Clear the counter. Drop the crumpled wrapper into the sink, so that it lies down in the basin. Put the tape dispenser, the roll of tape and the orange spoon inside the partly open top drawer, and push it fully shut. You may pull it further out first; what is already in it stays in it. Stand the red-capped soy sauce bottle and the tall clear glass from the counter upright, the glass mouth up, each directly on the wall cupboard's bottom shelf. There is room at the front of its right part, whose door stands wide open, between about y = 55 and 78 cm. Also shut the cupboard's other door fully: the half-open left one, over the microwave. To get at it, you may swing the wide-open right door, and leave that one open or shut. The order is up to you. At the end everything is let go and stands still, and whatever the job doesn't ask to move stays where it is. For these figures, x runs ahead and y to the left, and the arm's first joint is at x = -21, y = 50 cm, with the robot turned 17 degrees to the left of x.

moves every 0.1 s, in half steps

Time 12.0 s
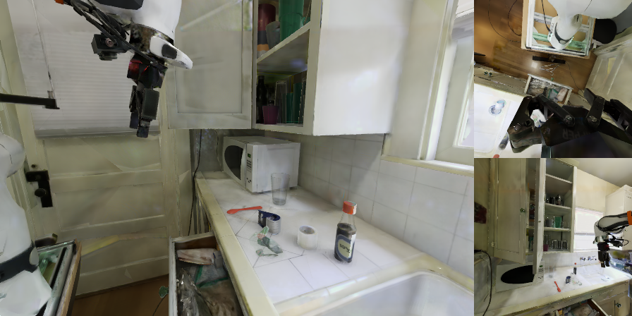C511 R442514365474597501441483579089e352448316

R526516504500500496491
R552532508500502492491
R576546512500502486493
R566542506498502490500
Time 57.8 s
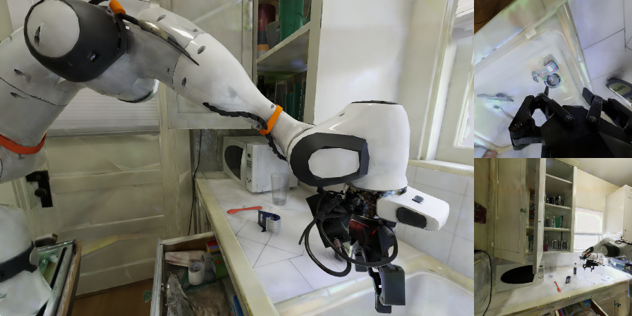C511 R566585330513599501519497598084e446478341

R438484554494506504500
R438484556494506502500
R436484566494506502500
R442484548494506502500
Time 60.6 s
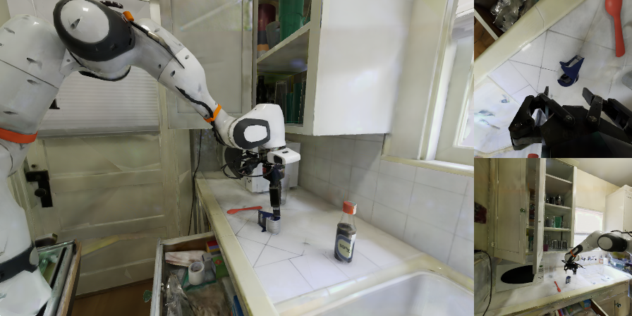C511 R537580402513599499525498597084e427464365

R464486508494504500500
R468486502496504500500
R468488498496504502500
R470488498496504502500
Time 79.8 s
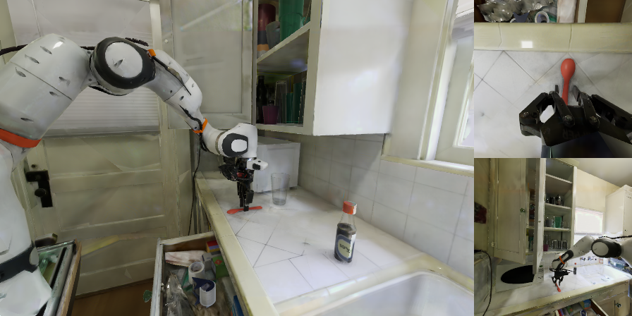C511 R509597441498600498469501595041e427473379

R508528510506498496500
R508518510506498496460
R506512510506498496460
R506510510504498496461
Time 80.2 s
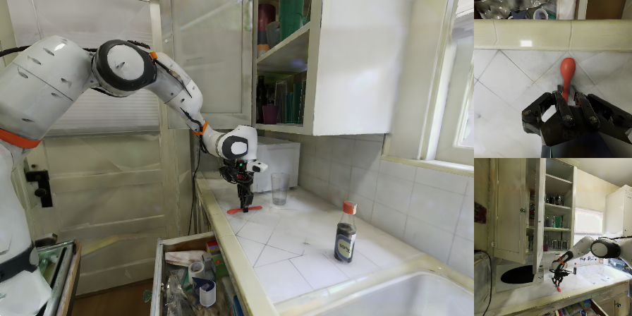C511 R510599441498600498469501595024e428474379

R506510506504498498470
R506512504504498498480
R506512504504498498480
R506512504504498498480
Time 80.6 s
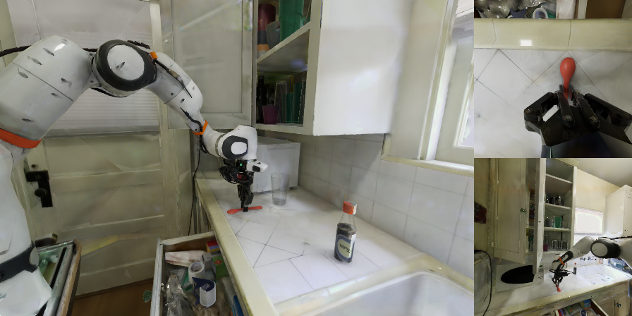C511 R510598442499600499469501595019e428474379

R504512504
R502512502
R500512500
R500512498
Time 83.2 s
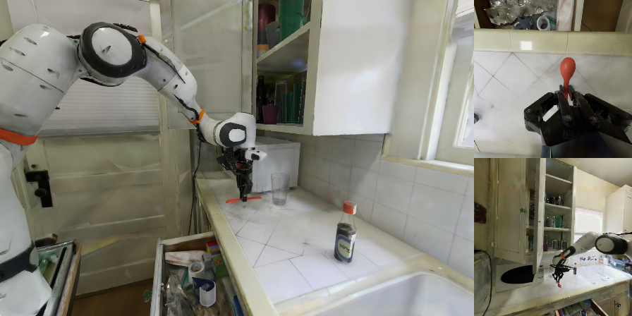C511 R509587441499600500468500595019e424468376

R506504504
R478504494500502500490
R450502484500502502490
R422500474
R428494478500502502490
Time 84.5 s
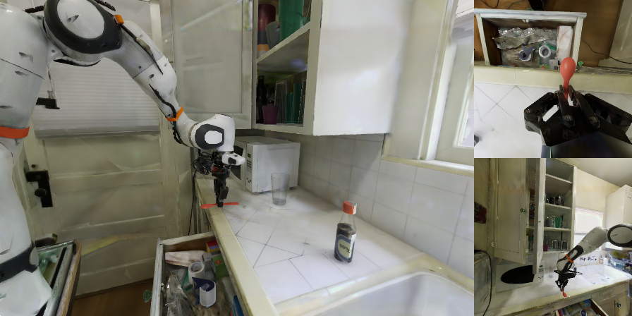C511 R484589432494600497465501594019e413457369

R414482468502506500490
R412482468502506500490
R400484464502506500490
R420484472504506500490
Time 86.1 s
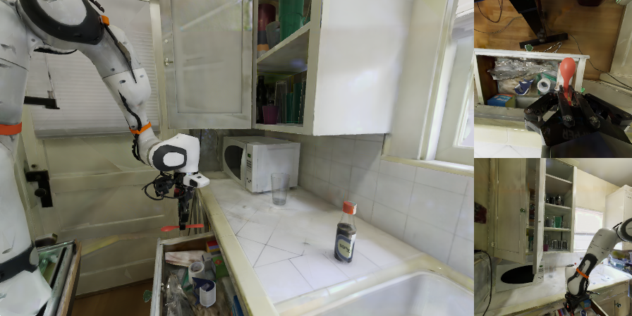C511 R449607418490599495465501593019e405452366

R504578512504508500490
R508588516504506500490
R508568516504506500490
R512574516504506500490
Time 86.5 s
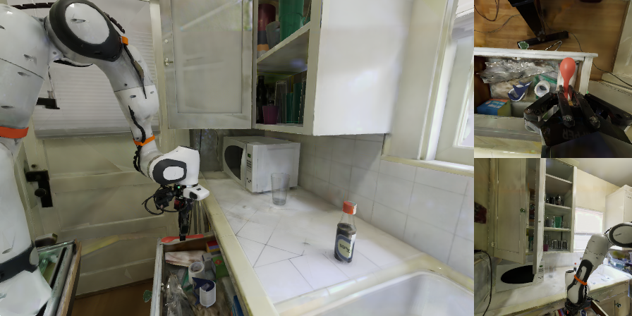C511 R449616417490599495465501594019e410457372

R514572516504506500490
R516572516
R514562514
R514554514
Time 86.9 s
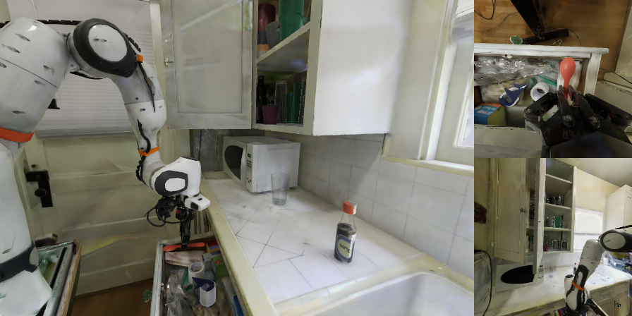C511 R450627418490599495466501594019e416464378

R514544514
R514538512
R512532512
R512526510
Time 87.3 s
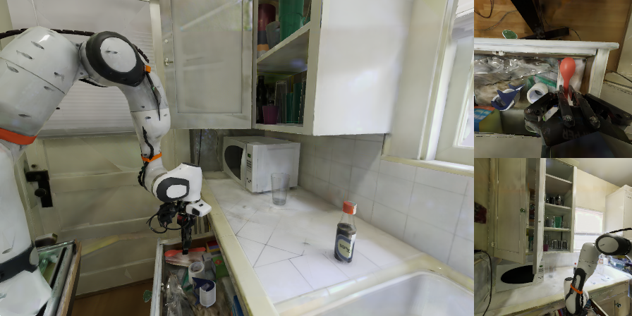C511 R450632419490599495466501594019e419468381

R510522508
R510520508
R510520508
R510520508
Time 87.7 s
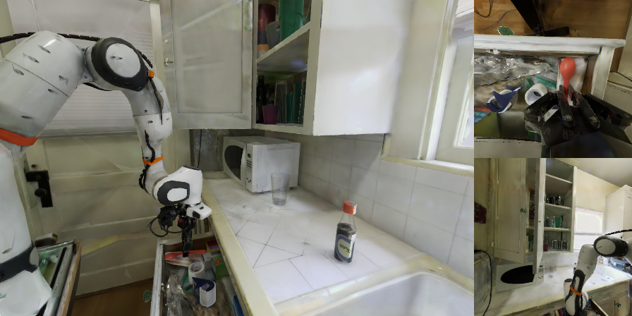C511 R451635419490599495466501594019e420470382

R510514506504504500514
R510510506504504500512
R510504506504504500512
R510502506504504500506
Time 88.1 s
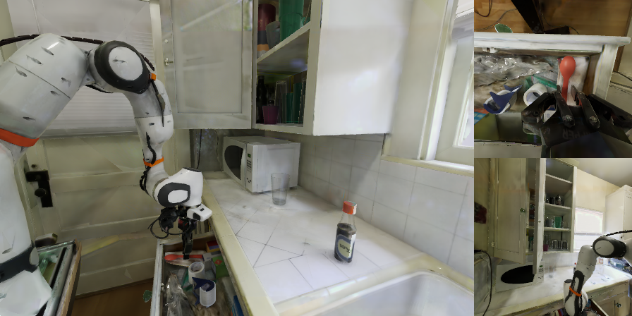C511 R451637419490599495466501594031e421472383

R508500506
R508502504
R506502504
R504502502
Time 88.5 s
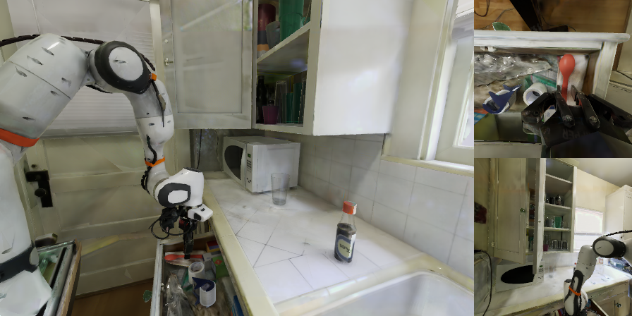C511 R452637420489599496468500595031e422472383

hold
hold
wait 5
R496450498
R490402496
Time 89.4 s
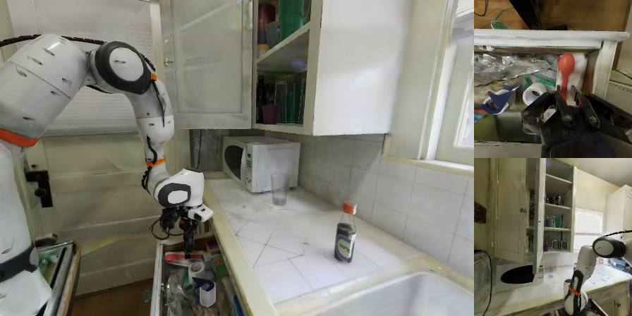C511 R452637420490599497468500595031e422472383

R472370472500500502480
R446350442496500506480
R442380438496500506483
R434416422496498508493
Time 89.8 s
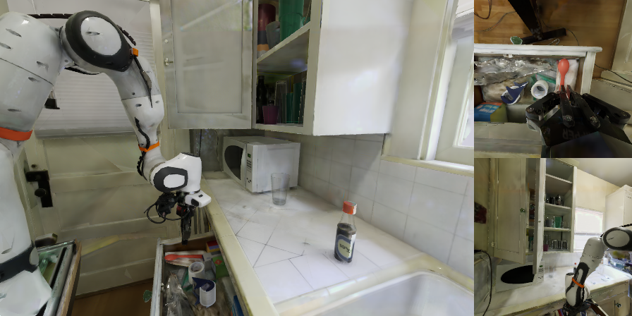C511 R450621418490599498468499595011e414460375

R430452410494500508500
R424474400494500510500
R436480416494500508500
R438480420496500508500
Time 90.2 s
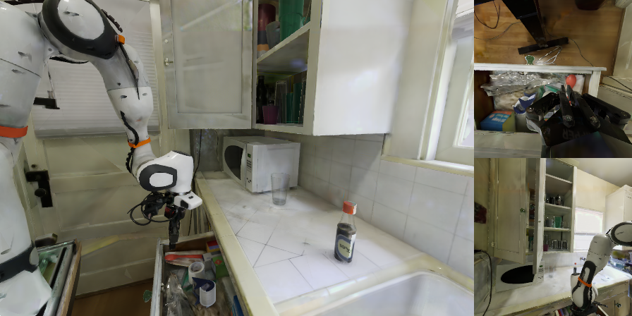C511 R442619408486599495468500595012e410455370

R438478422498500506500
R434478414498500506500
R446478428
R446478426500500502500
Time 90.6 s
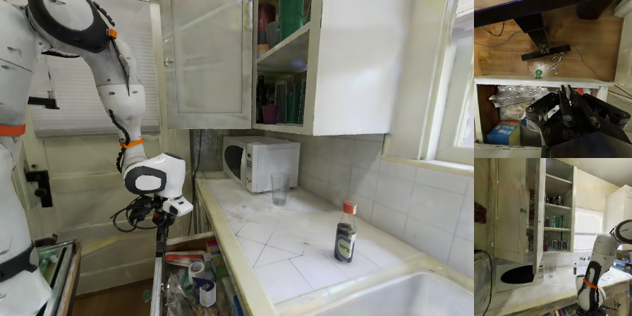C511 R434619397481598493468500595012e408453366

R444480424500500502500
R440482414500500504500
R450482428
R454494428500500502500
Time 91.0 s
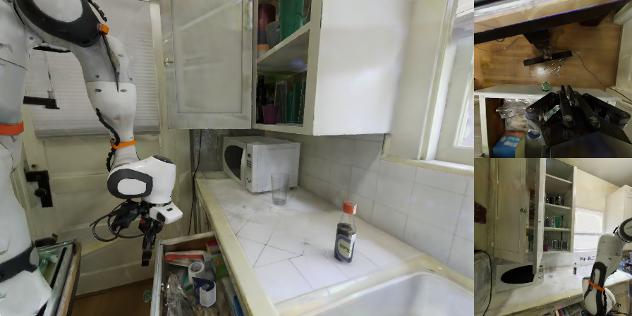C511 R427619388478597493468500595012e407451363

R454506428
R450518422500500502500
R460516436
R474538450
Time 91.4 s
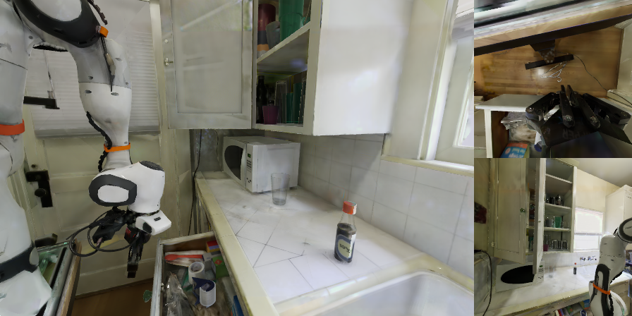C511 R421622377477597493468499595012e409452362

R486560462
R490582466498500502500
R490574472
R506582484500500502500
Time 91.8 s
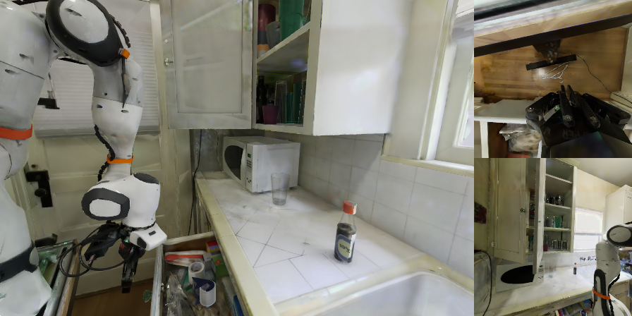C511 R419631372477597492467500594012e420459365

R524586496502500498500
R532586502
R552566512504500492500
R572544520506500486500
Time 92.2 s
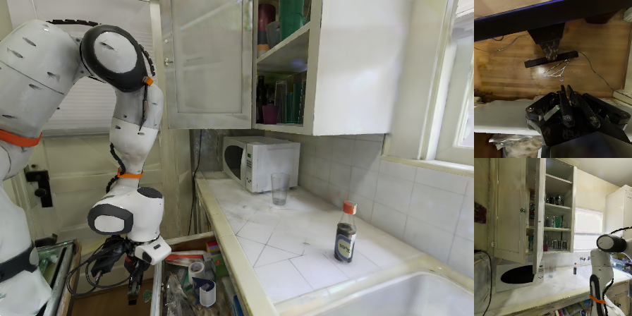C511 R423640373479598493467499595012e430469368

R568524518506498486500
R578510520506498484500
R594502526506498480500
R590500524506498482500
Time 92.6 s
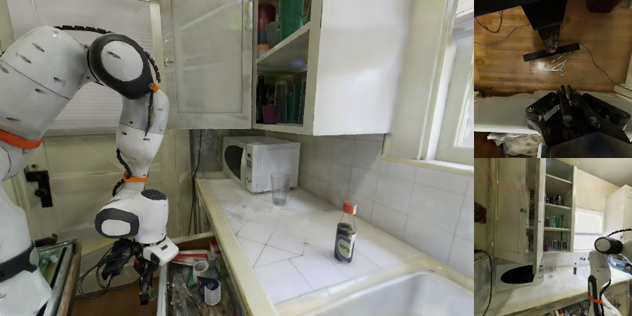C511 R432643376486599496468499595012e433473369

R602500528508496480500
R610498530508496476500
R594498526506496480500
R600498528506496478500
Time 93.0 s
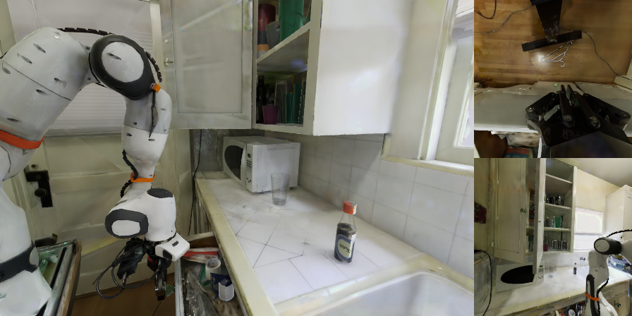C511 R442643379494600499468499595012e434474369

R604498528508496478500
R590500524506496480500
R598498526506496478500
R604498530508496478500
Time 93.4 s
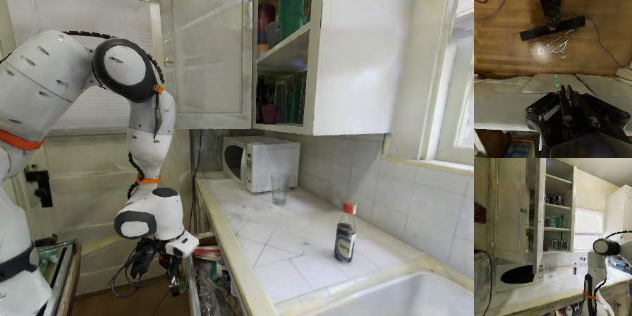C511 R452643383502600502467499594012e435475369

R592498524506494480500
R598498526506494478500
R596496526506496480500
R594496526506496480500
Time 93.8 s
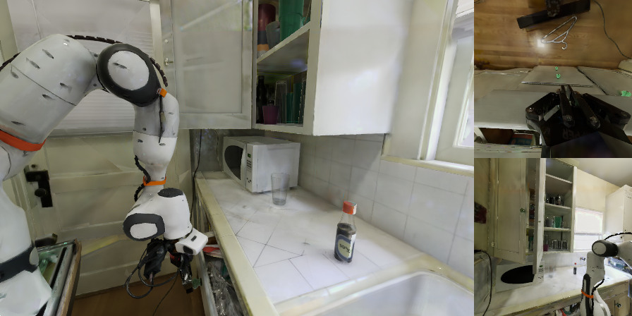C511 R464643387511599505466499594012e437478370

R586496524506496482500
R578496520506496482500
R568496518504496484500
R558496514504496486500
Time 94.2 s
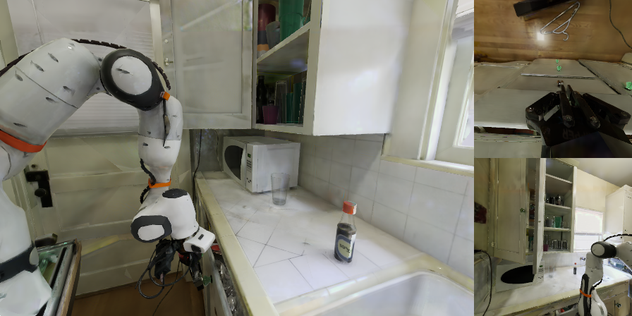C511 R472643389517598507466499594012e439480370

R550496512504496490500
R546496510502494490500
R544496510502494490500
R544496510502496490500
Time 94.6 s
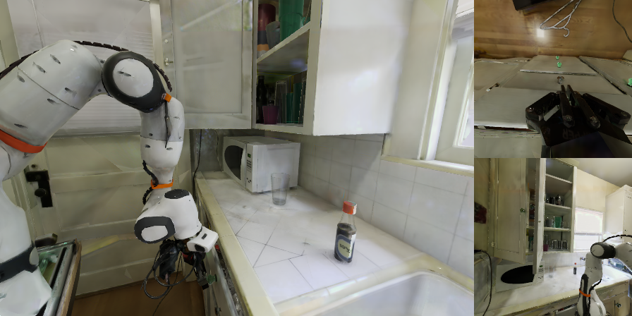C511 R476643391520598508466499594012e439481370

R544496510502496490500
R538494508502496492500
R532494506502496494500
R526494504502496494500
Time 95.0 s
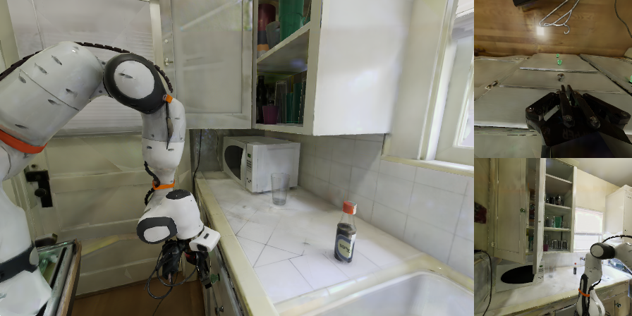C511 R478643391521597508466499594012e440482370

R524494502502496494500
R522494502502496494500
R522494502502496496500
R520494502
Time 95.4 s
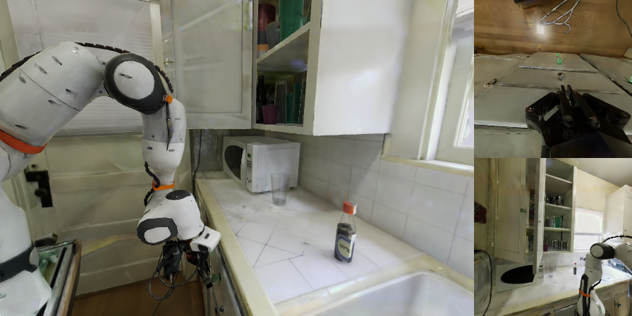C511 R479643391522597509464500593012e440482370

R516496502
R514496504
R512494504
R510494508
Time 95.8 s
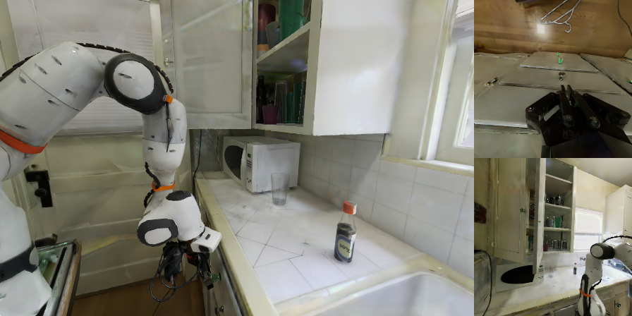C511 R479643391522597509463500593012e441482369

R510494508
R510494508
R510494508
R510494508
R510494508
R510494508
R510494508
R482460498502502498540
R452426488502502500540
R450382488502502504540
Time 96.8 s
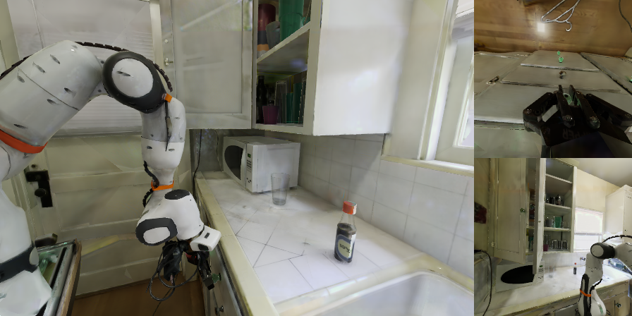C511 R480642390524597509463500593023e440482369

R444346490504502512540
R442372490502500514540
R440366488502500520533
R438362484500500524525
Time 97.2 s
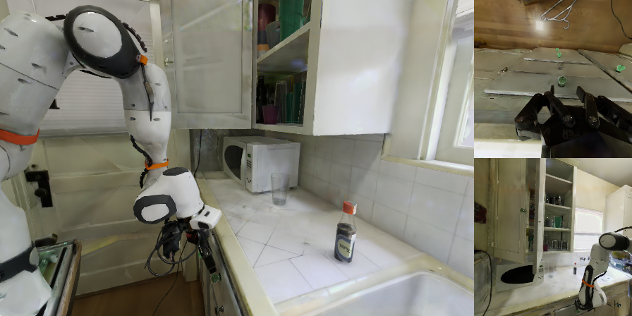C511 R481624391525596512463498593060e430466363

R440352486502500526515
R444338486502500526506
R462338480502500520500
R478344474500500516500
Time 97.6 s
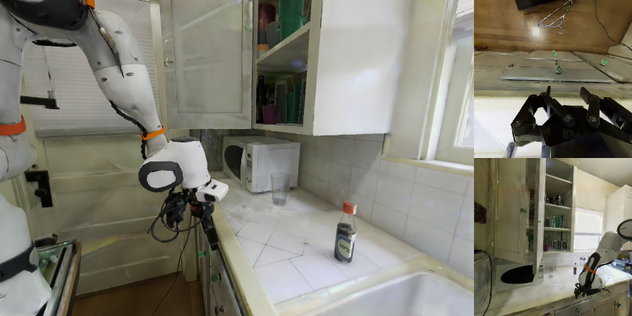C511 R482602391517597514465493593075e412450353

R498382470500500506500
R514418470500502502500
R528450474498504498500
R510480482
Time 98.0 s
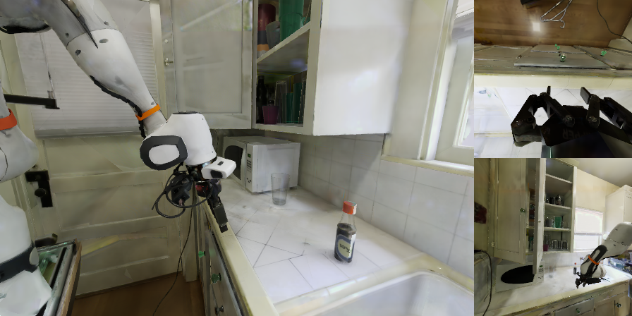C511 R490584387522596515466493594075e399445347

R520494486498504500500
R532500488500506498500
R550502486500508494500
R538510492500506496500
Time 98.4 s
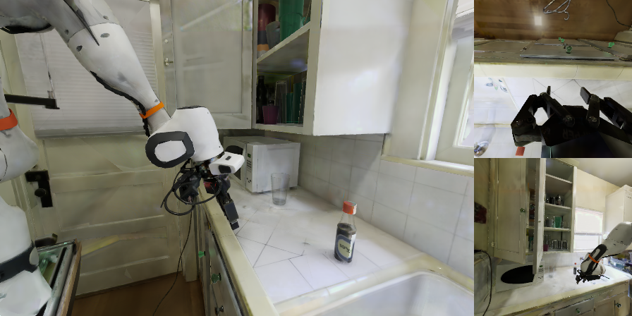C511 R500580384529595514467496594075e401445346

R544514492500506494500
R552514496502506492500
R564512494502508488500
R544516498502506494500
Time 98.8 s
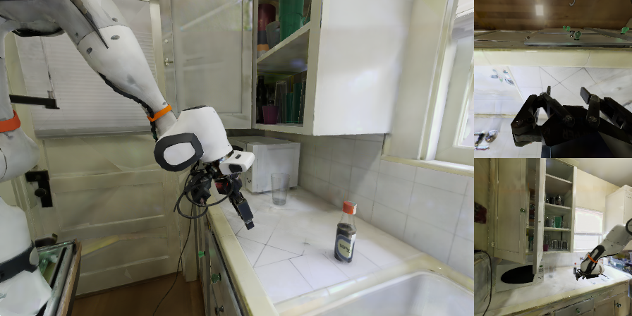C511 R511578381537592514469498595075e405447346

R548518496502506494500
R554516498502506492500
R566512496502506488500
R546516498502506492500
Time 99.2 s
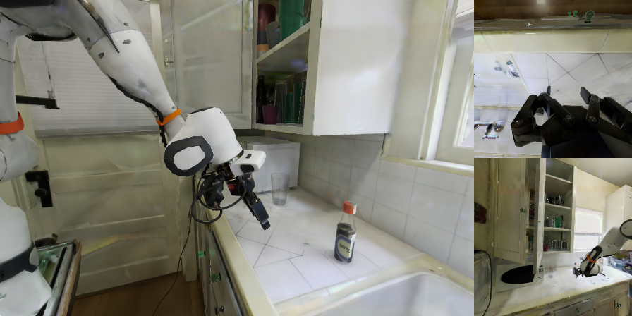C511 R522576378545588514472499596075e411449347

R550518500502506492500
R556516502504506492500
R568514500504506488500
R548518504504506494500
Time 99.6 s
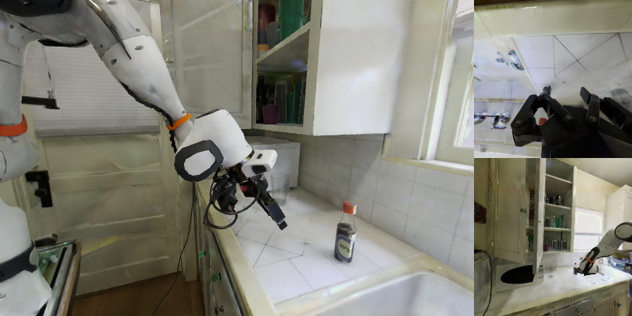C511 R532574376552585513475501597075e416451347

R552520502504504492500
R558518502504504490500
R572514500504504488500
R552518506504504494500
